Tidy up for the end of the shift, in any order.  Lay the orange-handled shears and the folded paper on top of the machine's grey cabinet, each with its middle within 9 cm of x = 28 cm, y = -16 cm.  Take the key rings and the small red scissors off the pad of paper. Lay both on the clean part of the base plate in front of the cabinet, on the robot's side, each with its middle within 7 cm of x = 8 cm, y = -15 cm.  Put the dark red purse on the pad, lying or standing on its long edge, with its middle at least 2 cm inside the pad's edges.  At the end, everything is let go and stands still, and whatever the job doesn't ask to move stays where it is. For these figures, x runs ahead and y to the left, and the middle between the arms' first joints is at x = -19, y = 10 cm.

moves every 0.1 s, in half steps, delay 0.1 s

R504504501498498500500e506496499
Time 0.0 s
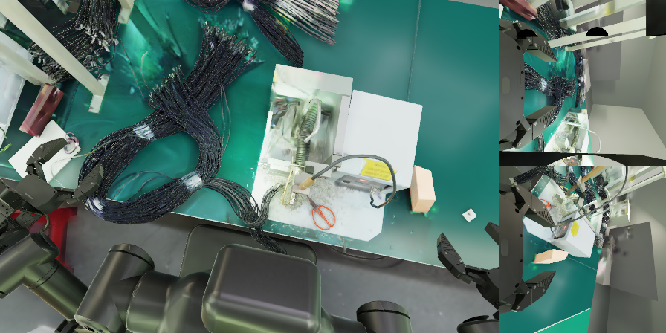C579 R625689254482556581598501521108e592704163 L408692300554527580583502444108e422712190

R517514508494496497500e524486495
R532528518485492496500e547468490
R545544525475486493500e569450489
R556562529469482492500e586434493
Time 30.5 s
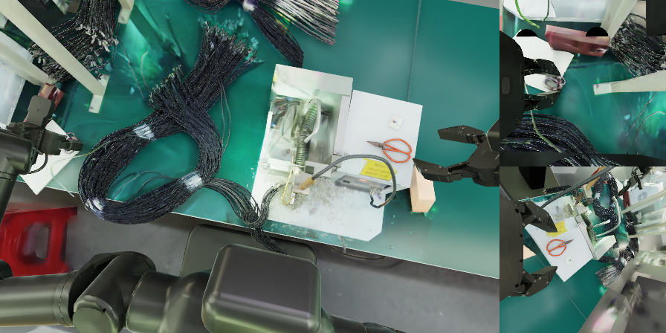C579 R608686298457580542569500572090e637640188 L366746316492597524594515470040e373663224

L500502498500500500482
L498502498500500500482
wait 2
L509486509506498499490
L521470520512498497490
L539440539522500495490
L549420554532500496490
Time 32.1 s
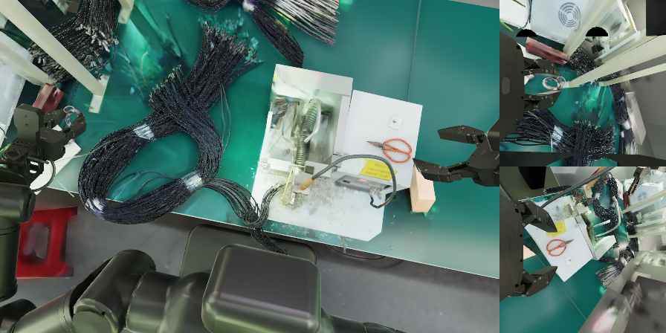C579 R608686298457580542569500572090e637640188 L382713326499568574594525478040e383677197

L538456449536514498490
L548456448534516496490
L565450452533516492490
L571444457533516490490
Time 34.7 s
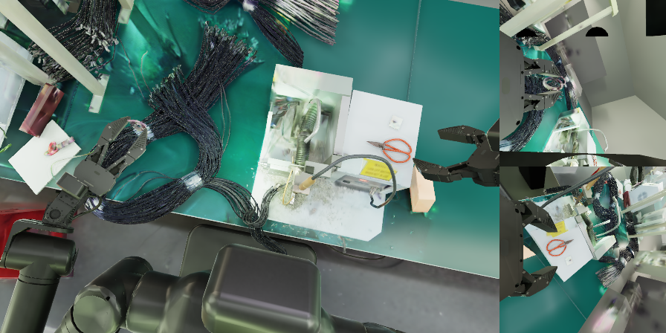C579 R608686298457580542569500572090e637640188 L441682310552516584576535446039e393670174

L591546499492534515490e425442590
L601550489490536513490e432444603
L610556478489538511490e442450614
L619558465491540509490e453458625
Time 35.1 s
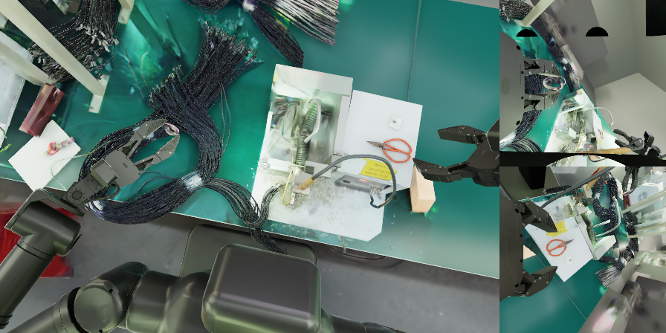C579 R608686298457580542569500572090e637640188 L461691310568526568557538428039e378659193

L623560454489540505490e466468633
L628560440488540501490e481480639
L630554425488542498490e495494642
L628552410485542496490e509506638
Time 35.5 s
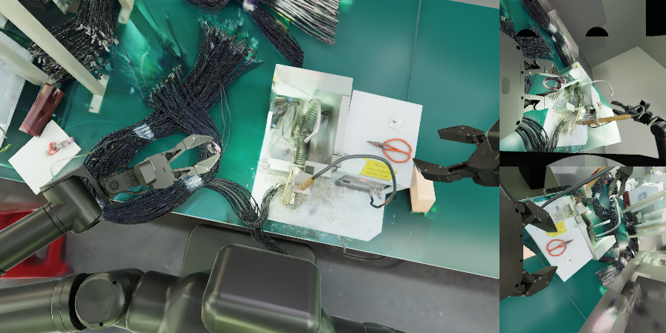C579 R608686298457580542569500572090e637640188 L490704297586532541530533410039e373654223

L625544400485540494490e522520632
L619534390485538490490e536532625
L612524383484536486490e546542613
L606516378484532484490e553550602
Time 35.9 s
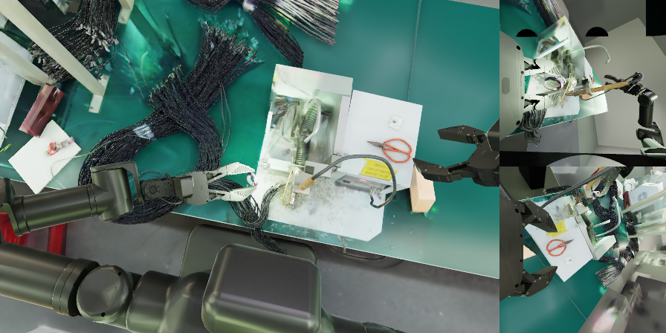C579 R608686298457580542569500572090e637640188 L512710279594530516509523403039e378658246

L595508375484530484490e559554589
L585496377484528484490e561556573
L574488384484526484490e562556559
L564482395486522484490e560554547
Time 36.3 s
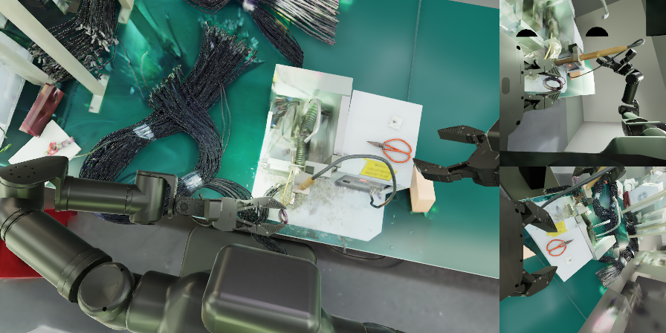C579 R608686298457580542569500572090e637640188 L531711254598519493491512401039e389668264

L551478409486518486490e555548536
L541476422488514487490e548542526
L533478438491512489490e540534517
L523484455493508493490e530526512
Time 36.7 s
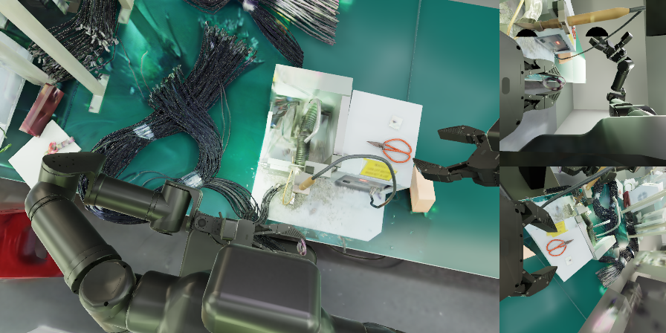C579 R608686298457580542569500572090e637640188 L541707237598508480480504402039e400677271

L513490474496504497490e517514506
L505494489e506506503
L501498496
hold
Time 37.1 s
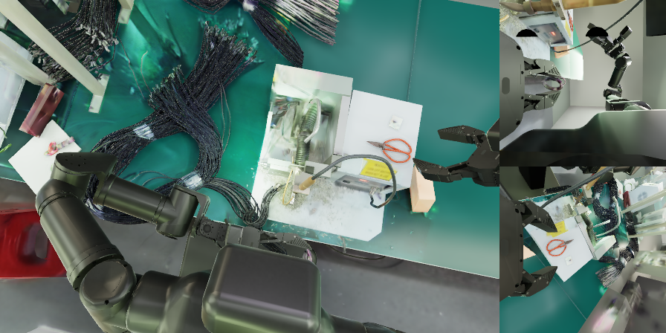C579 R608686298457580542569500572090e637640188 L543705232597505477477502403039e403681272

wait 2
L506504503e506504501
L526518513500494504490e519516504
L550540526501486510490e535532508
L571554536500480514490e551546506
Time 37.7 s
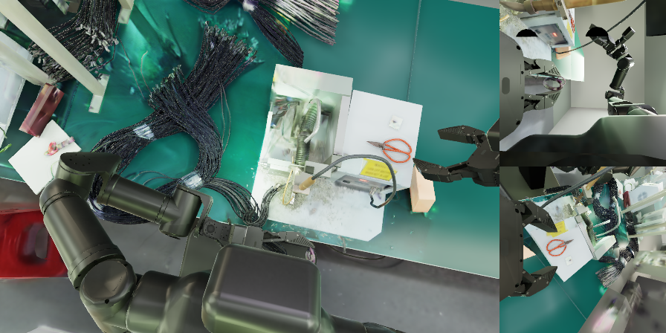C579 R608686298457580542569500572090e637640188 L548709235598509482482502402039e408685273

L586560544498476518490e567558502
L597560548498470518490e578566492
L601556552498466518490e587572483
L599554550495464521490e593574470
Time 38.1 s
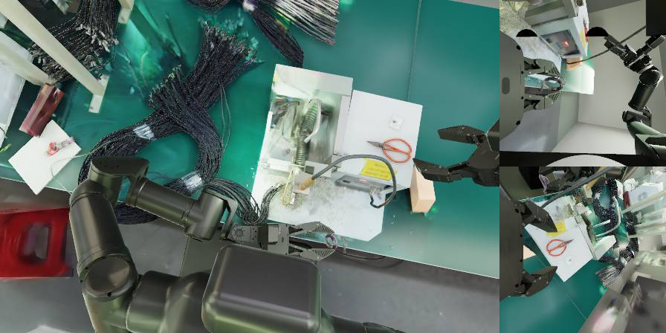C579 R608686298457580542569500572090e637640188 L564721243598521500500500400039e420695272

L591544549493464521490e594570458
L580534544490464519490e591564450
L565528538488466520490e584554445
L550524530488472518490e574544446
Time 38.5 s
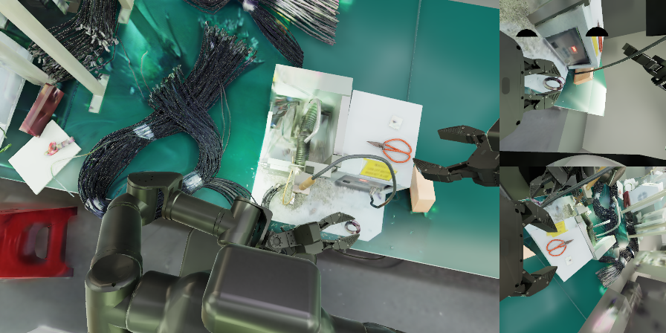C579 R608686298457580542569500572090e637640188 L581731252590537522525497403039e438708264

L535518522490476515490e561532452
L522516515492482513490e546522462
L513508506493490507490e527512474
L505504507496496502490e509506489
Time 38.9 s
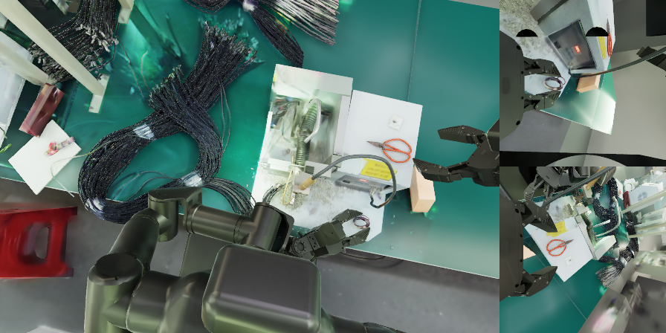C579 R608686298457580542569500572090e637640188 L588734256582548532540494408039e450714256

L500502504
hold
hold
hold
L500496502500500500540
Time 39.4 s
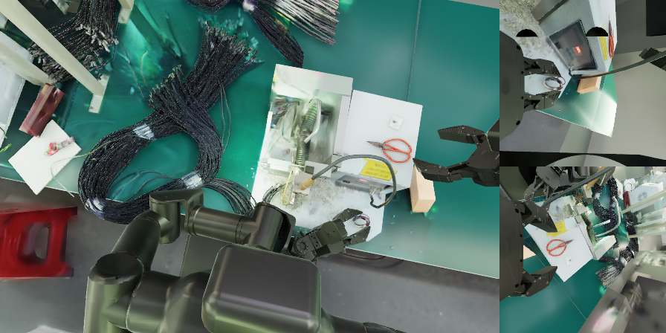C579 R608686298457580542569500572090e637640188 L588735256581549533541493409039e450715255

L500496500500500500540
L496492499504502498534
L491490495505506495516
L478486489511514491505
